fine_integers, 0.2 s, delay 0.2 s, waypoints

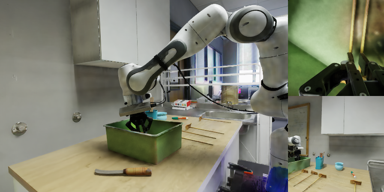R 545 161 47, -9 -20 -98, 85 49 -18, 17. Camera 75 786 292, 59 -81 -6, -81 -59 -4
54498,16054,4735,15326,27013,-3441,1728

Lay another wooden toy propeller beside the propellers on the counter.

53946,15094,3031,15409,27072,-3523,1692
